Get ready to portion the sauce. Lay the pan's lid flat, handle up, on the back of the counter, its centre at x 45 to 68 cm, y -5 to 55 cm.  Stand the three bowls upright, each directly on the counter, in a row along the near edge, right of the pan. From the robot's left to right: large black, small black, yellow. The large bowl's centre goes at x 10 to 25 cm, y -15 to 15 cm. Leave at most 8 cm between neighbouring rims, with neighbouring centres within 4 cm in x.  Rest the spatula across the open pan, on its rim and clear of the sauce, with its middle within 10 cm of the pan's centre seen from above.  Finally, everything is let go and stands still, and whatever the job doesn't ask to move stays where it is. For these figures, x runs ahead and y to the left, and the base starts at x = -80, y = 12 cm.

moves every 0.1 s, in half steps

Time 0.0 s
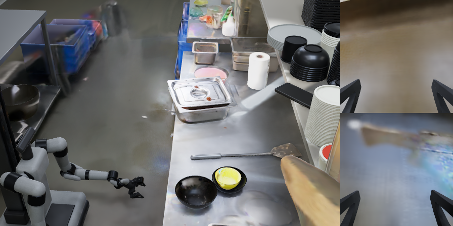C535 R439991583571567479492478403089e324936606 L455986728577564508493521403089e336936726

R501476506500500500460 L498474502500500500460 B500500499
R505452516502498500460 L494450505500498500460
R510418523502496498463 L493412507498498496469
R510400525502496498483 L487396511498498498489
R511390529 L483392512498496498500
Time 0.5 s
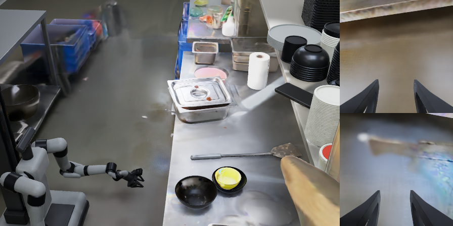C535 R439975587571568481493480402037e324936605 L454966730577563509495520402043e335935729

R511390531504496498500 L483394510e500500500
R513386531504496496500 L483392510498498500500e508496499
R513386531502496498500e530488503 L487390507496498498500
R513386531502496498500 L490384503496498496500
R515382533504494496500 L490380501
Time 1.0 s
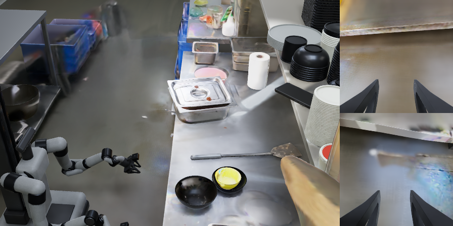C535 R440948593572568483495481402037e330933604 L449939733577563510498518402043e338933731

R515382533504494496500 L488382501496498496500
R513384537506494495500 L490382503
R513382537506494495500 L490384503496500498500
R513380535506496495500 L490380503496500496500
R515378535504496496500 L490378519501498492500
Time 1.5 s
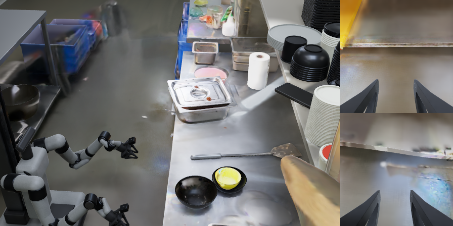C535 R443921602573567489498486401037e341924604 L447909735580560509500514401043e348923736

R508420517 L493428509502498500500
R507416513500498498500 L493428507502500498500
R503450510 L490446499500498504500
R506420520502498500500 L491422507500502496500
R506440518 L492444501498500500500
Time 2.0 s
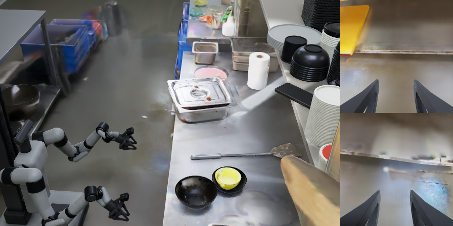C535 R444906605574567489498486401037e344910604 L445894737581558510502514401043e347910738

R505460512 L492466499499496506500
R506440518502496498500 L492446499500500502500
R503450514 L490450501501496506500
R508418521e514434523 L491420509500500496500
R506438520e504444524 L492440503500498500500
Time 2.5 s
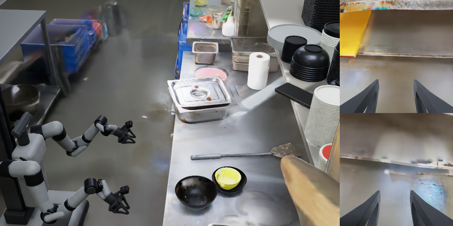C535 R444895607574567490499486401037e344899605 L444882738581558509502512401043e346899737

R506460520 L492466501501496506500
R506440520504496498500 L490446501500500502500
R503448516 L490448503500496504500
R508418523 L491422509500498496500
R506438522e504442524 L490440501500496504500
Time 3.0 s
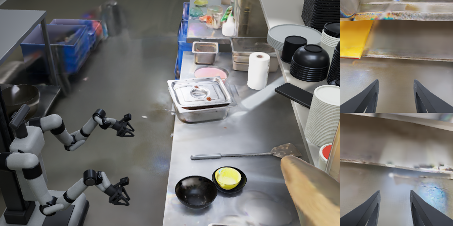C535 R445884610575566492500488401037e344887608 L443871739581557510504511401043e345888737

R508418525502496498500e514434525 L489422507500500496500
R504444522506496499500 L490446501500500502500
R505460516 L492466501501496508500
R506440524 L490444503500498500500
R502450520 L488446503498496504500
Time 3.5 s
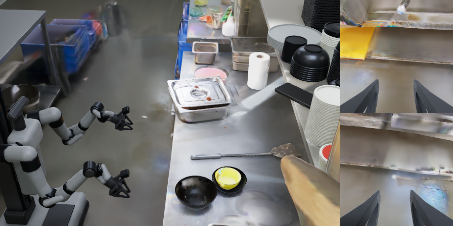C535 R446874615574567494501490400037e344876612 L441859741581557511506511401043e343876737

R508416525502496498500 L487422507500500496500
R508436517 L490444499498500500500
R505460510 L492466501501496506500
R506442520e500442522 L488448503500498502500
R504452518e496446526 L488450505498496504500
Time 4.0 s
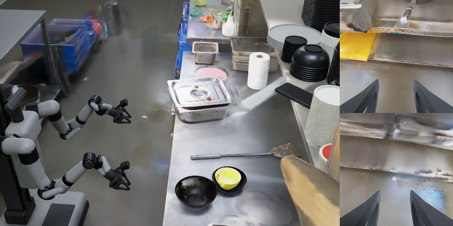C535 R447863617574566494501490401037e344864614 L439848742581557511507509401043e341865737

R509418535506494497500 L487424509500498496500
R506438524504496498500 L488442499498498504500
R509420529504496498500 L485424509500500496500
R506440524 L486448503498498502500
R505462514 L492466501499496508500
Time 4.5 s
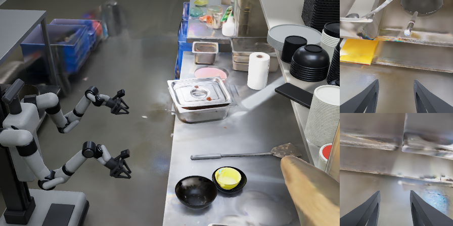C535 R448849623576565499504494400037e345852618 L437834744582555511508508401043e340854737

R506442520500498498500 L488446501500500502500
R504452520 L486448505498496504500
R509418529502498498500 L483424512500498496500
R508436519 L486448503498498502500
R505462512 L492468501501496506500
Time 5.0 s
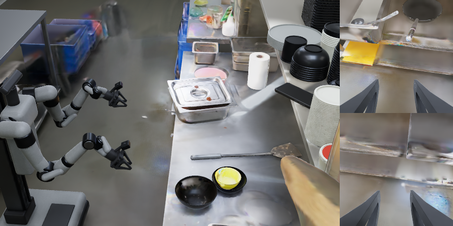C535 R449839627576565501505495400037e345840621 L434822746582555512510506401043e337842736

R506444520500498498500 L486448503500498502500
R504452518e494444523 L486448505498496504500
R508420527500498498500e508432527 L483424512498498496500
R505442530504496500500 L486444501498498504500
R509418537504494498500 L481426510500498496500
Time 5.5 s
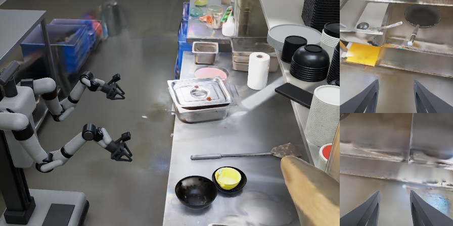C535 R450828631576565501505495400037e344828625 L431810748583555513512505401043e335831736

R508442525 L484448501499496506500
R509422537504496498500 L481426512500498496500
R507442528 L486446503498500502500
R503462516 L490466501499496508500
R506444524502498498500 L486448505498500502500
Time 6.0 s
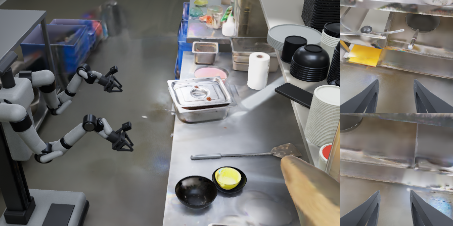C535 R451817636576564504507498400037e344816628 L428799750583555513513503401043e333820736

R504452524 L485450509498496502500
R505460516 L490470501500496504500
R508442523500498498500 L486446503498500502500
R504454522e494440523 L485448509496498502500
R505460514e488444519 L490464501502496500500
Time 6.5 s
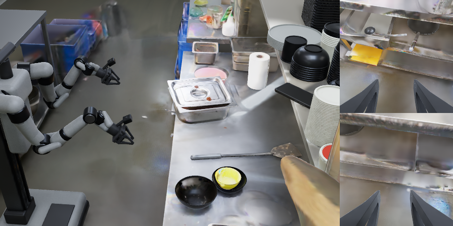C535 R452808640577564504507498400037e343805630 L426789752582556513515500401043e330809736

R505442530504496498500 L488444503498500502500
R502450526 L483454512
R505462516 L496462502
R502486504e478444504 L499494488502500500500e442444505
R500494504e470436505 L495500490502496500500e422434507
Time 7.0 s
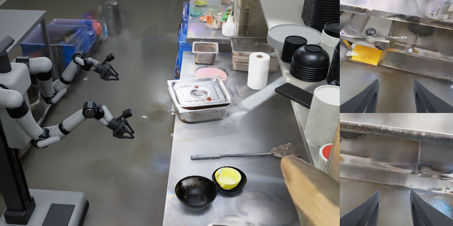C535 R453803643577563506508499400037e342797633 L424783753582556512516499401043e327801736

R504470518502496500500e475418508 L484474499e429416510
R506444528e485406513 L481444512500498500500e441404515
R508452521e481408512 L486454503502496496500e431406514
R505474512e478430504 L493482495504496498500e434428508
R500494502e478450500 L491500491e444446503
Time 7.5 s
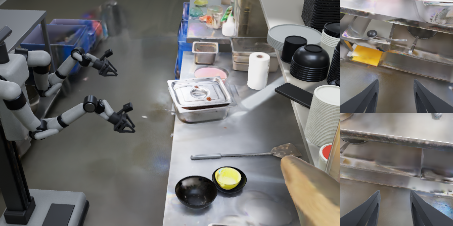C535 R454796647577563508510500400037e341786635 L422777754582556513517498401043e320791738

Re484466501 L492498497e464462501
R500496502 L494496497
R500496500e498496498 L496498496e502496498
Re500510498 Le510510497
R500506500e500514500 L498502498e510514499
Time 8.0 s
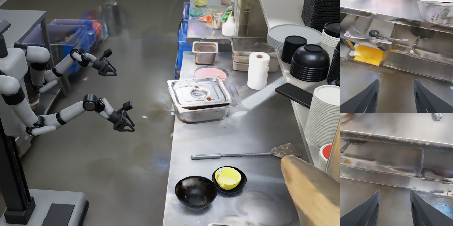C535 R454795647577563508510500401037e339781635 L422776754582556515518499402043e315785738

R500508500e502516500 L498504500e512516499
R500508500e502516500 Le514516497
Re504516500 Le516516497
Re504516500 Le516516499
Re504516500 Le516516499
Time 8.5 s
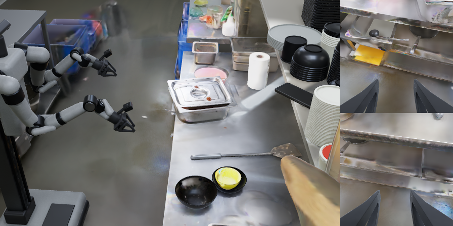C535 R454796647577563508510500401037e339781635 L421777754582556515518500402043e315785738

Re504516500 Le516516499
B505499499
B510499499
B515498499
B518498500
B519498500
B519498500
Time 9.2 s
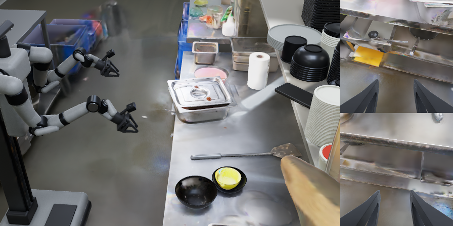C535 R458796646577563508510500401037e343781634 L426777753582556515518500402043e319785737

B519498499
B519497499
B519497499
B519497500
B519498500
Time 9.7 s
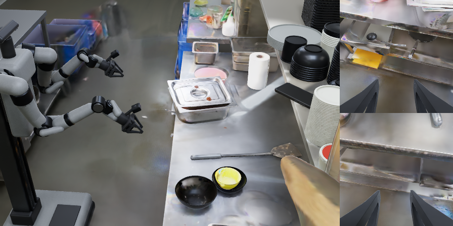C535 R464796645577563508510500401037e349781633 L432777752582556515518500402043e325785736

B519498499
B519498499
B519497499
B519497499
B519497499
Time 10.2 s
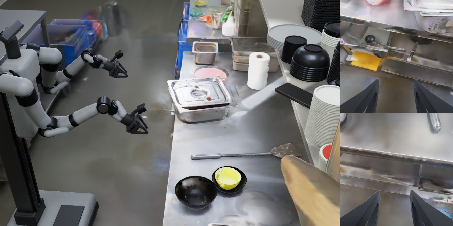C535 R470796643577563508510500400037e355781632 L438777751582556515518500402043e331785735

B519498500
B519498500
B519498499
B519498499
B519497499
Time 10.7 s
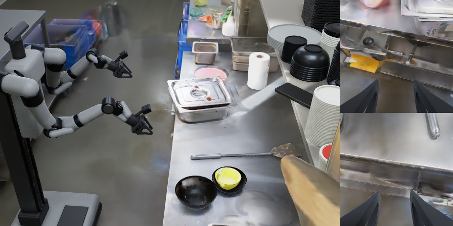C535 R476796642577563508510500400037e361781631 L444777749582556515518500402043e337785734

B519497499
B519497500
B519498500
B519498499
B519498499
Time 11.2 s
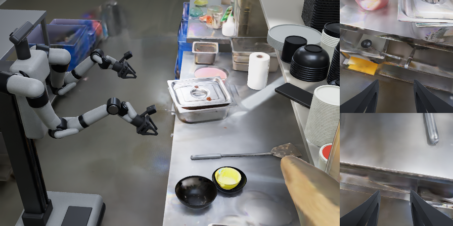C535 R482796641577563508510500400037e367781630 L450777748582556515518500402043e343785733

B519497499
B519497499
B519497500
B519498500
B519498499
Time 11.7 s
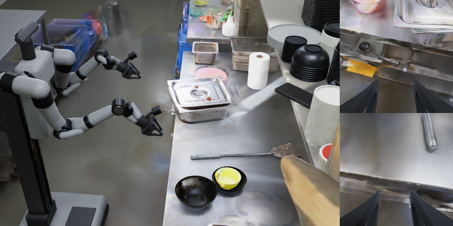C535 R488796639577563507510500400037e373781628 L456777747582556514518500402043e349785731

B519498499
B519498499
B519497499
B519497500
B519497500
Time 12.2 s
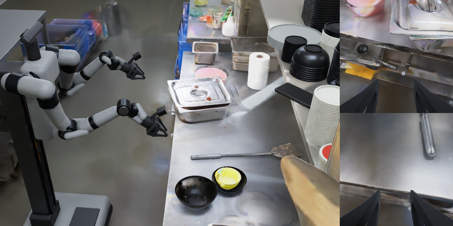C535 R494796638577563507509500400037e379781627 L462777745582556514517500402043e355785730

B519498499
B519498499
B519498499
B519498499
B519497499
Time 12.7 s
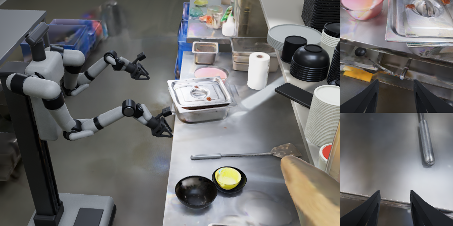C535 R500796637577563507509500400037e385781626 L469777744582556514517500401043e361785729

B519497500
B519497500
B519498499
B519498499
B519498499
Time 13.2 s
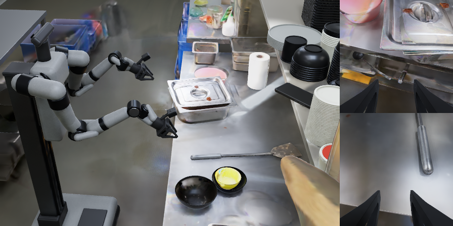C535 R506796635577563507509500400037e391781625 L475777743582556514517500401043e367785728

B519497499
B519497500
B519497500
B519498499
B519498499
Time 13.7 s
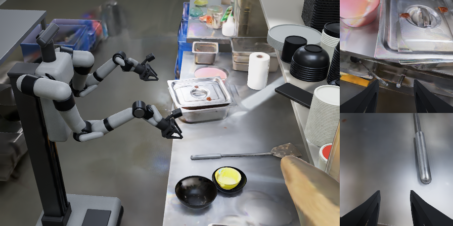C535 R512796634577563507509500400037e397781623 L481777741582556514517500401043e374785727

B519498500
B519498499
B519497499
B519497499
B519497499
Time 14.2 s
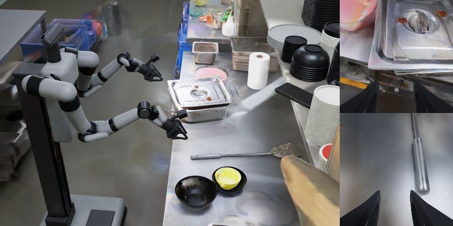C535 R518796632577563507509500400037e402781622 L487777740582556514517500401043e380785725

B519498499
B519498500
B519498500
B519497499
B519497499
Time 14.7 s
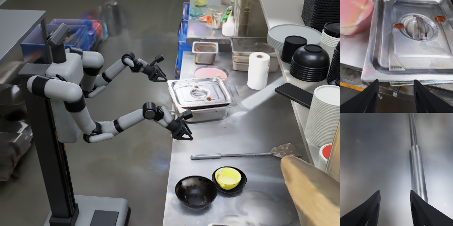C535 R524796631577563507509500400037e408781621 L493777738582556514517500401043e386785724

B519497499
B519498499
B519498500
B519498500
B519498499
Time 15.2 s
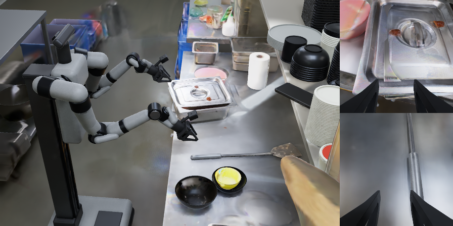C535 R530796630577563507509500400037e414781619 L499777737582556514517500401043e392785723

B519497499
B519497500
B519497499
B519498499
B519498499
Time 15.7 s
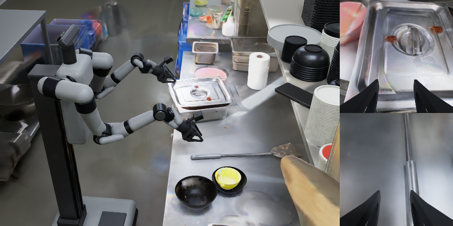C535 R536796628577563507509500400037e420781618 L505777736582556514516500401043e398785722

B519498499
B519498500
B519497500
B519497499
B519497499
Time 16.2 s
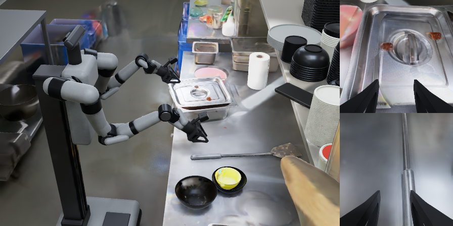C535 R542796627577563507508500400037e426781617 L511777734582556514516500401043e404785720

B519498499
B519498499
B519498499
B519498500
B519497500
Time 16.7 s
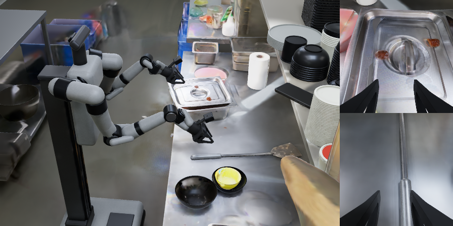C535 R547796625577563506508500400037e432781616 L517777733582556513516500401043e410785719

B519497499
B519497499
B519498499
B519498499
B519498499
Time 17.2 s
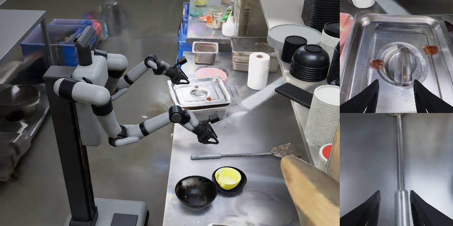C535 R553796624577563506508500400037e438781614 L523777731582556513516500401043e416785718

B519497500
B519497500
B514498500
B509499500
hold
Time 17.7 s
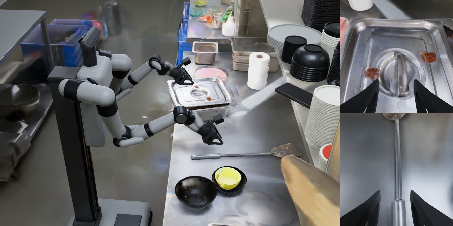C535 R558796623577563506508500400037e443781613 L528777730582556513516500401043e421785717

hold
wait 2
R512516499
R524534497502498502500
R534548496503498506500
R542546497500498504500
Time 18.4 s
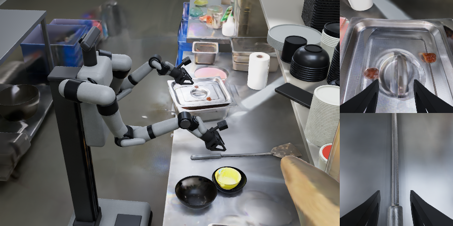C535 R563806621575566506509500400037e446779613 L528777730582556513516500401043e421785717

R545540503500498502500
R542540501500498502500
R536534502
R530524503
R527520505
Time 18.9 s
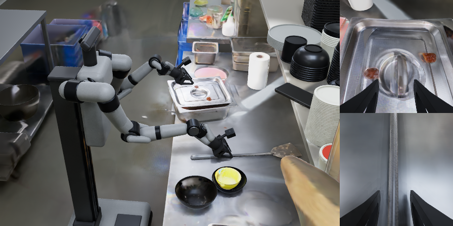C535 R571816621574567507509500400037e453774613 L528777730582556513516500401043e421785717

R525520505
R515508504502498500463
R506496503502498500463
R502498500500500500477
R502500500500500500488
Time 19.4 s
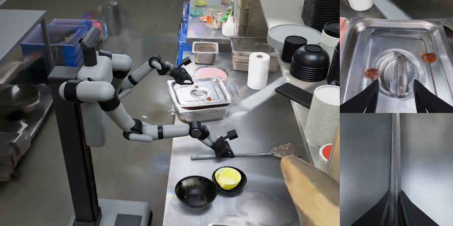C535 R574818622574567508510501401013e455772614 L528777730582556513516500401043e421785717

R500498498500500500488
R500498498500500500488
R500478500
R500456500
R502422502
R505398508
R509404507
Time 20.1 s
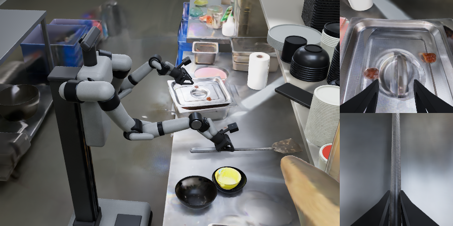C535 R573805620573568506509500400013e455771613 L528777730582556513516500401043e421785717

R509422507
R503458508
R503480510
R503490510
R503490510
R503492510
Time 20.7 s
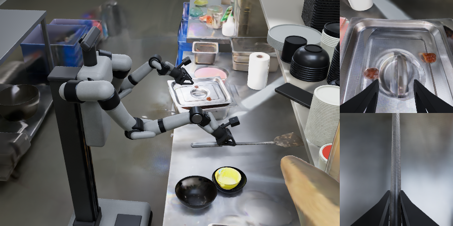C535 R573799620573568507509500400013e457770613 L528777730582556513516500401043e421785717

R503490510
R501492508
R501494506
R500496502
hold
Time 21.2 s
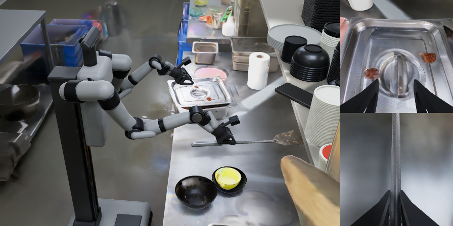C535 R574797621574567508510500400013e456770613 L528777730582556513516500401043e421785717

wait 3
R483498488 L512518497498500504500
R465498478 L524536495499500506500
R452500467 L532550496499502508500
R443510458 L534550498499502508500e523502487
R439512458 L530542501499502506500e524506479
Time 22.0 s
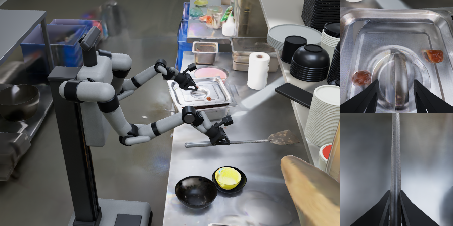C535 R564794616575566508510501401013e450776609 L535787730579560513515501401043e424785717

R441508462 L526532495
R443504462 L524528499
R441504462 L524528499
R446504464 L514516500500500500460e512506479
R452506467 L506504501500500500460e511510473
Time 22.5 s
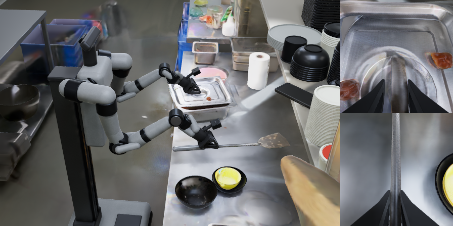C535 R551793608575566509511501401013e440783603 L539793730578561512515501401024e427785714

R473508479 L502500496496500500472
R490510487 L500500500498500500480
R497508494 L500500500498500500480
R498506496 L500502500498500500480
R498506496 L500480500
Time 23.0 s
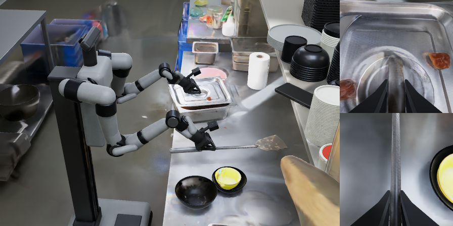C535 R548793606574567508510500401013e437784601 L539793729578562512515500401021e428786712

R497506494 L500462500
R500504496 L502454500
R500502496 L508460497
L508462497
L504466500
